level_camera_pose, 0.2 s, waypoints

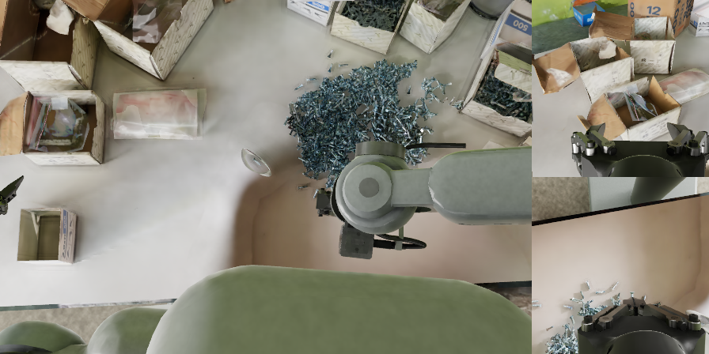R 124 912 148, 0 100 10, -100 -1 9, 2. L -453 876 213, 33 61 72, 90 3 -43, 89. Camera 1021, 0 98 22, 100 0 0
R531728287500600510400499509002 L387719303533561572590503457089

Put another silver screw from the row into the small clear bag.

R524727290501599513400502492000
